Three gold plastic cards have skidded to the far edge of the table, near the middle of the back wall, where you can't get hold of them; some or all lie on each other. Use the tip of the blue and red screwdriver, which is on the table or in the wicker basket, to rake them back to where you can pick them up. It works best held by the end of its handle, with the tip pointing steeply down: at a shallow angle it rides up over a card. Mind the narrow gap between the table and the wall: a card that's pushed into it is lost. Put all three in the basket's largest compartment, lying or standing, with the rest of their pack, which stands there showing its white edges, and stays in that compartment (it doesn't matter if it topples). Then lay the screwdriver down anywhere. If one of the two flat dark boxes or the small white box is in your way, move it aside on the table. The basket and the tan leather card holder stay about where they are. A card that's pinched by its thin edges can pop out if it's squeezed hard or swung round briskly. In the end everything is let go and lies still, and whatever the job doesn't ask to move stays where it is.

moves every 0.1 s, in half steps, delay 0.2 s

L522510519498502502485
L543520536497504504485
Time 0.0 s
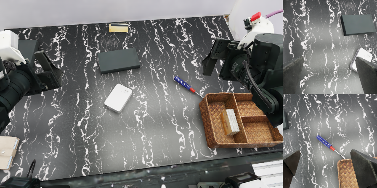C563 R564616338496547588599510499090 L437623329506544590596473506091

L561526555497506506489
L550510549501504504500
L543492556508500503485
L545480565512498502485
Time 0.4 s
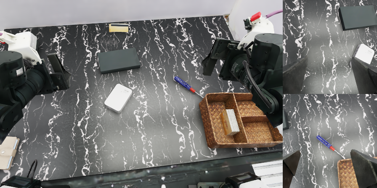C563 R564616338496547588599510499090 L445632333509553585598478503077

L560478577514500502489
L552474564514500500500
L549474565514500498485
L549472567514498498485
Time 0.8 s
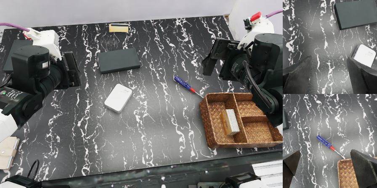C563 R564616338496547588599510499090 L453637340510556583599483500060

L564476580514500500489
L556476564512500498500
L554480564512500500485
L555478566512500500485
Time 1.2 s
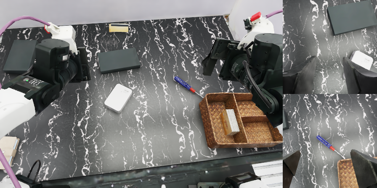C563 R564616338496547588599510499090 L460640347510556582599485498047

L568480578512502500489
L558482563510502497500
L554484562508502499485
L556484564508502499485
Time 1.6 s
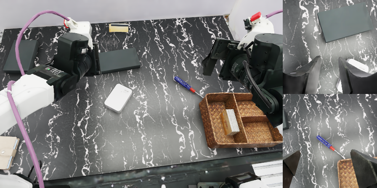C563 R564616338496547588599510499090 L468643355511557581599488495032

L568486576508504501489
L557490556508502501500
L555496552506504503491
L555496554505504505491
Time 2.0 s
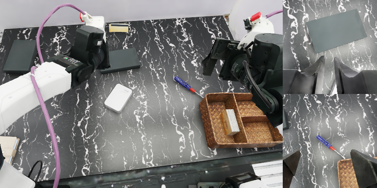C563 R564616338496547588599510499090 L477645363513558581599489493017

L553490558506502503495
L558500559503504506495
L559508555501506508495
L566510562501506510500
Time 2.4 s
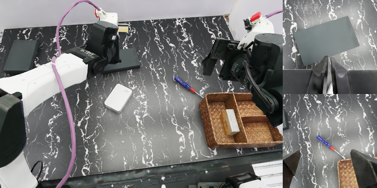C563 R564616338496547588599510499090 L486648372514558580599490490001

L550506545501506508500
L549508543499504508500
L551508543499506508500
L562508559499506508500
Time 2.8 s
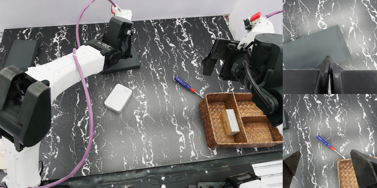C563 R564616338496547588599510499090 L493652378514560579599493487000

L551508541499506508500
L546516531497506510500
L539516524497504510500
L542510532499504508500
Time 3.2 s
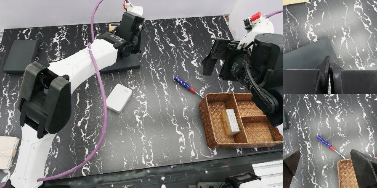C563 R564616338496547588599510499090 L502655386515561578599495484000

L538510530499504508500
L524508515499502508500
L519508507499502506500
L516506502
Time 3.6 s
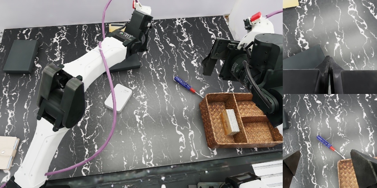C563 R564616338496547588599510499090 L508658391516562577598497483000

L519500507
L521500509
L519500509
L517502508
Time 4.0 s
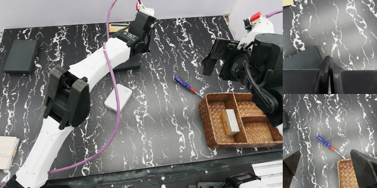C563 R564616338496547588599510499090 L510660391516563576598497482000

L517500508
L513496506
L511492506
L508490503
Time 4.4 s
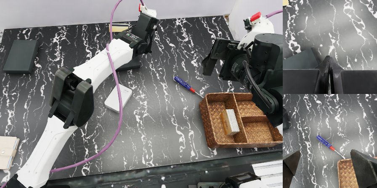C563 R564616338496547588599510499090 L512662392516563576598498482000

L507486505
L506488503
L505486505
L506490503
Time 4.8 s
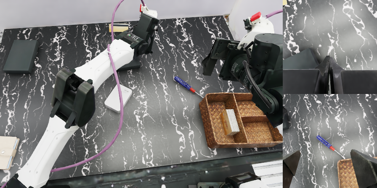C563 R564616338496547588599510499090 L512662392515563576598498482000

L504492503
hold
hold
hold
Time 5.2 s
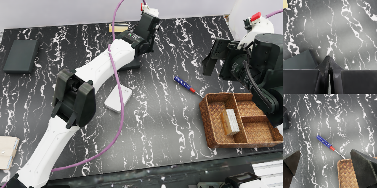C563 R564616338496547588599510499090 L513661392515562577598498482000

hold
L502522502
L504542503
L506562503
L506580503
L506578501
L506562503
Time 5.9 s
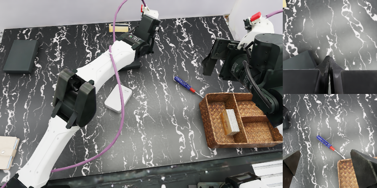C563 R564616338496547588599510499090 L513668393515563577598499482000

L498534502
L492514501
L478504497
L468488496
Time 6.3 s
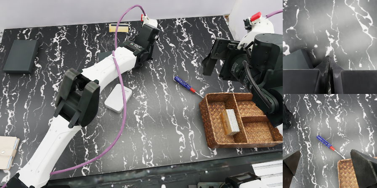C563 R564616338496547588599510499090 L513675392514564576598499482000

L500500500500500500500
L500500500
L508500501
L496504499
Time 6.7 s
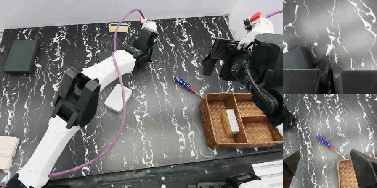C563 R564616338496547588599510499090 L513675393514562577598499482000

L495506495
L496504497
hold
hold
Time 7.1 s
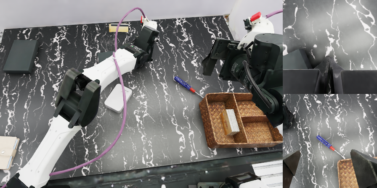C563 R564616338496547588599510499090 L513675392514563576598499482000

hold
hold
hold
hold
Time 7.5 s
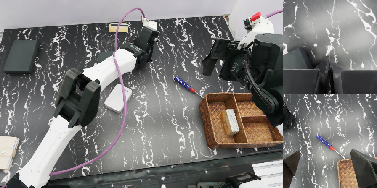C563 R564616338496547588599510499090 L513676392514564576598500482000

L494492499
L488486496
L481482491
L478478487
L468478481
L460478482
L452480485
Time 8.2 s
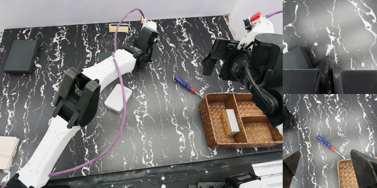C563 R564616338496547588599510499090 L512676391514563576598499482000

L447480489
L435480489
L425482486
L417482484
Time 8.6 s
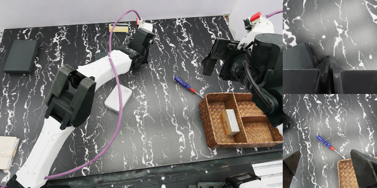C563 R564616338496547588599510499090 L505675389514564576598500483000

L415482484
L418484482
L422484481
R497514504496494497500 L424484479
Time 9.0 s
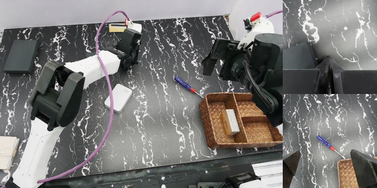C563 R564616338496547588599510499090 L494675387513564576599500484000

R495528507493486495500 L424484479
R490554517485474490486 L424484479
R487578522480464485486 L422486479
R482594528476454481481 L422484479
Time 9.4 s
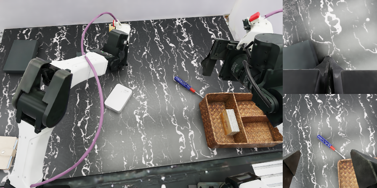C563 R564618339493549587600509503087 L485675385513564576599499484000

R478594527476450481490 L422482477
R478586527478446481483 L424480477
R476582529480446483489 L427482476
R478570527484448486486 L432482478
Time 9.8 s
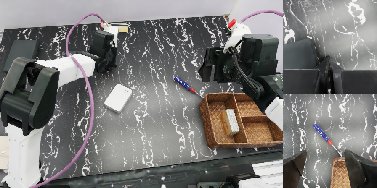C563 R563634342482564575598502521065 L473675382512565575599499484000

R478556529488452486492 L438482479504506501500
R479548533490450486486 L450480481504506499500
R479548537490450486490 L458478482504506499500
R479556533486448486493 L478464487504506499500
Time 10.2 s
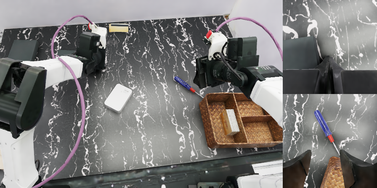C563 R561648345473574561591499542049 L464675380512565575599500485000

R482560526484452488500 L493452491504504499500
R486546516485460490500 L503446492504504499500
R488530512489466492500 L511434493506504497500
R488518511493472495500 L514424498506504497500
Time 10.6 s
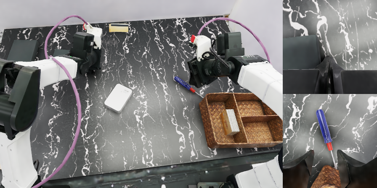C563 R559660349467582546579498561042 L461675379511567574599500484000

R488512511494476497500 L518416504509504495500
R489512507494480499500 L517416508511504495500
R487512504492482499500 L520422505511504495500
R487508504494484499500 L518432499508504497500
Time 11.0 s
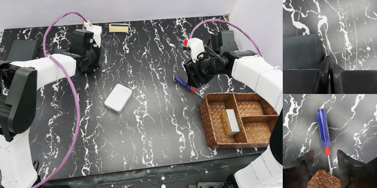C563 R558663351465585540573497568042 L461670380512566574599500484000

R487508504494486501500 L518436499508502497500
R490508503494488501500 L516432500509502495500
R490508503494488501500 L516430502511502495500
R490504503494490501500 L512432502511502495500
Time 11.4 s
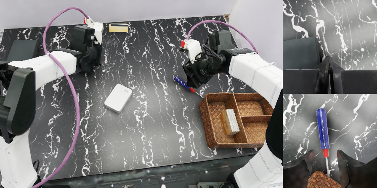C563 R558665351465586537570498571042 L463669379512567573599501483000

R490498503495492503500 L512436502511500495500
R490494501497494504500 L510442501511500495500
R490494501497494504500 L510446501511500495500
R490494501497494504500 L508446501511500495500
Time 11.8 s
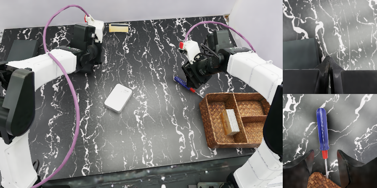C563 R559666352465587536569498572042 L463667380512567573599501483000

R490494501497494504500 L508446501511500495500
R490494501497496504500 L508450503509500495500
R492498499 L506466503507500495500
R496502497 L504490501
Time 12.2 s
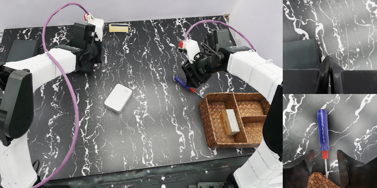C563 R558665352464586535568499574042 L464662380513565575598501483000

R496502497 L500508498
L500514498
L500514498
L500512498
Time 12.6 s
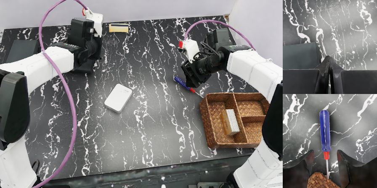C563 R557666351463587533567500574042 L464659380513563577599500483000

L500512498
L500512498
L498512498
L498512498
L498512498
L498512498
L498512498
L498512498
L498512498
L498510498
L498510498
L500510498
L500510498
L500506500
hold
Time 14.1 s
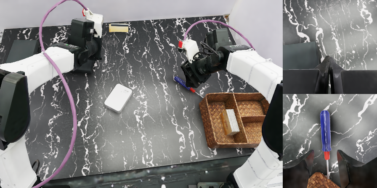C563 R557666351463587533567500574042 L464660380513564576599500483000

hold
L502496502
L502496502
R502518500 L502496502
R502536500502498500500 L500496502
R502550500 L500496502
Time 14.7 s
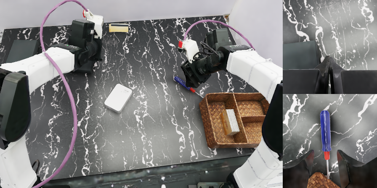C563 R557665352463586534567499574042 L464661380513564576599500483000

R503562492
R502562484494498499500 L502496500
R502552484494498499500 L502496500
R502542486 L502496502
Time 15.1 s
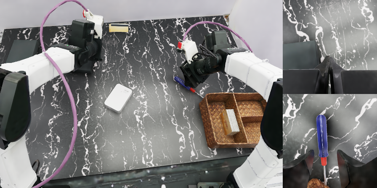C563 R557670353463586536567499574042 L464661380513564576599500483000

R502540486 L500496502
R502538482494498499494
R503534478492498499494
R503528478492498499495
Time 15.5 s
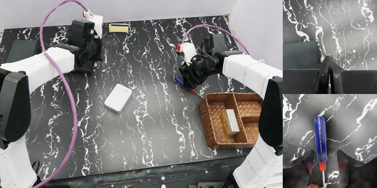C563 R557673354462585537567498574039 L464661380513564576599500483000

R503526478492498499500
R503526478492498499500
R503526478492498499500
R503524478494498499482 L518490490500504488514
R502516484496498499482 L535480481497506477508
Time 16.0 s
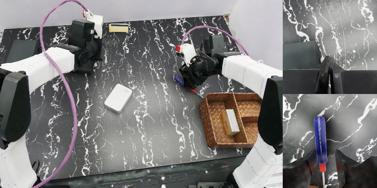C563 R557674354463586535567498574036 L464660380513564576599500483000

R501506494498498500476 L555470469493508461513
R500498502502498500488 L568460459493508451500
R499496504502500500482 L580444450492510444513
R499496504502500500483 L586430449494510441509
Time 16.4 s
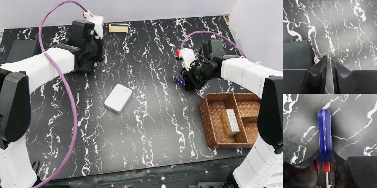C563 R557676351463587533566500575018 L469661378522565573597487481014

R497496504500500502483 L591422452497512437514
R498496502 L590426450495512437509
R486470512 L588430450495512437514
R475444521502500502490 L588432450493512436509
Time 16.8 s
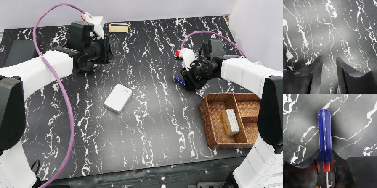C563 R557676351463587533566500575018 L481655371544558569588459478031

R475444521 L568438461496510453506
R462434523507500507490 L561436466498510455509
R457434516508502513490 L557434468500508458508
R453426516510502518490 L555438465500508458506
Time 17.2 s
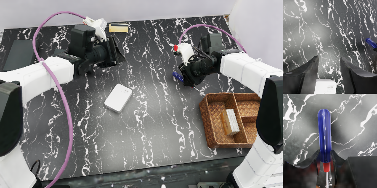C563 R554671355461585535564498577018 L490652366557551565578441478041

R440410524517502523490 L558436462498508457500
R433394531524500528490 L560434462500510456500
R446402527523502523490 L547438470501508464500
R441390534528502528490 L546438472501508464500
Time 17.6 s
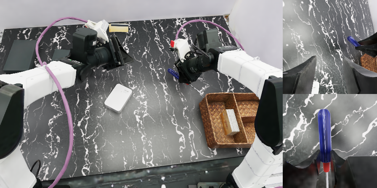C563 R546666356455582536563501578018 L498648362567541562564426479047

R438384540532502531490 L548436472501508464500
R434380541534500533490 L551438471501508462500
R427376542536498533490 L550446473501508466500
R432378539534500531490 L545452482500506470500
